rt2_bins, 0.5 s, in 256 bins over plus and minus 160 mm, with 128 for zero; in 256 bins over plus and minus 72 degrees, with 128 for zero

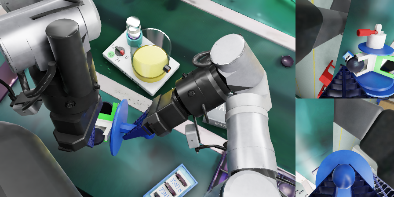R 234 53 245, -81 19 -56, -58 -41 71, 22. L 159 77 312, -25 -24 -94, 75 56 -34, 2. Camera 188 -68 869, 21 24 -95, 75 -66 0

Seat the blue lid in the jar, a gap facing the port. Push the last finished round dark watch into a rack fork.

0 128 128 128 128 128 128 255 138 135 117 128 129 128 248
